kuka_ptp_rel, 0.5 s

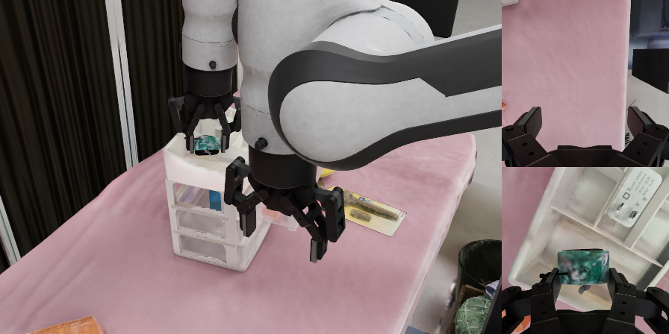R joints 6 19 21 -103 -6 125 35, 593 26 251, 6 6 -100, -78 -63 -8, 46. L joints -1 -40 0 -153 -1 113 45, 332 245 309, -1 -1 -100, -100 1 1, 85. Camera 114 689 760, 42 -71 -57, -87 -50 -1

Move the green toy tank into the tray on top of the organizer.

R: PTP_REL {A1 0.07, A2 1.20, A3 -0.33, A4 -1.18, A5 -0.54, A6 2.37, A7 0.15}
R: GRIP(6.4)
